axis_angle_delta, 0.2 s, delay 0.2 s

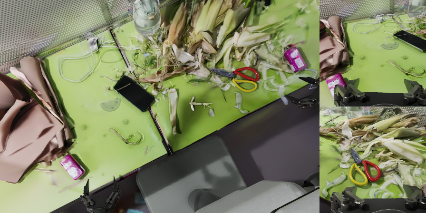R 299 -456 123, 74 32 -59, 41 -91 2, 89. L 298 328 135, 78 -23 -57, -30 -95 -2, 89. Camera 235 129 1230, 19 -9 -98, -43 -90 0

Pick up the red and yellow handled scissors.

right position: 2.4 -1.6 0.2; rotation: -0.60 0.16 0.78 12.8
